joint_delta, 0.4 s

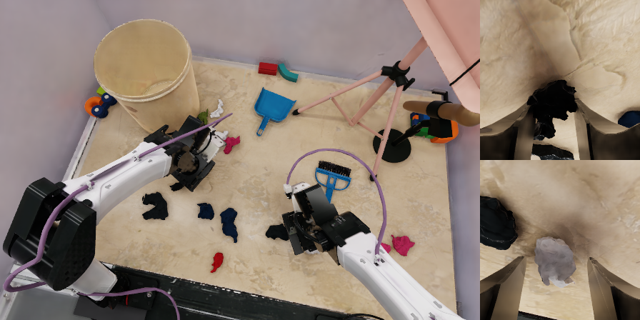R joints 34 92 50 -40 0 4, 210 -159 23, 14 8 -99, 49 -87 0, 61. L joints -20 108 68 -41 1 11, 312 192 14, 13 -8 -99, -51 -86 0, 37. Camera 147 10 755, 32 6 -94, 19 -98 0

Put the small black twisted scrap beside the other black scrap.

R507469561420506508501 L499472552413497494496
